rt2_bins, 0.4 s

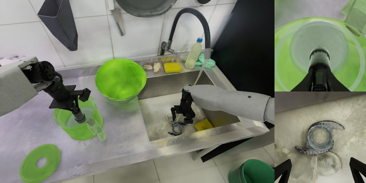R 499 -311 -135, -25 6 -97, 20 98 1, 88. L 511 238 155, -7 -18 -98, -96 27 2, 19. Base. Head -12 52. Camera 172 47 652, 60 -13 -79, -20 -98 1

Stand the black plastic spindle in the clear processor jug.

0 125 127 123 127 130 128 1 128 128 128 128 128 128 219 128 128 128 128 128
